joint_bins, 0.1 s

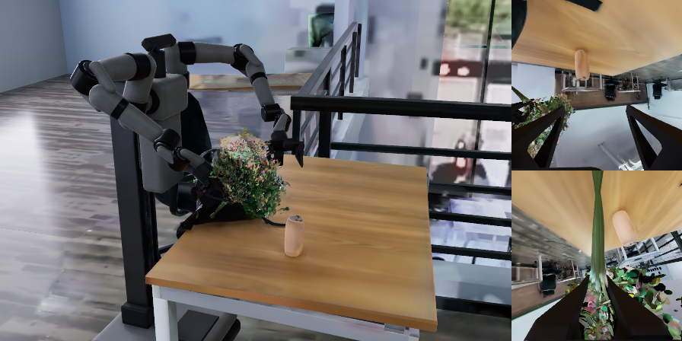R joints -75 91 -97 -116 -76 2 -12, 406 -329 208, 76 5 -65, 14 96 23, 21. L joints -85 36 -101 -94 -96 3 3, 479 -10 214, 50 -66 -56, 80 60 1, 89. Camera 971 -1646 817, -33 88 -34, 94 35 0

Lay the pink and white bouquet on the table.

131 128 128 131 132 126 131 0 128 128 128 128 128 128 128 255
